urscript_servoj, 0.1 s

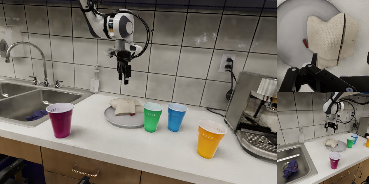R joints -3 30 -2 -97 1 131 45, 690 -54 302, 6 -1 -100, 79 62 4, 87. Camera -15 -265 476, 94 16 -29, 20 -98 9
servoj([-0.0441, 0.5258, -0.0375, -1.6944, 0.0095, 2.2893, 0.7860])
rq_move(0)

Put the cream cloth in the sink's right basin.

servoj([-0.0789, 0.5912, -0.0285, -1.5991, 0.0299, 2.2189, 0.7215])
rq_move(1)
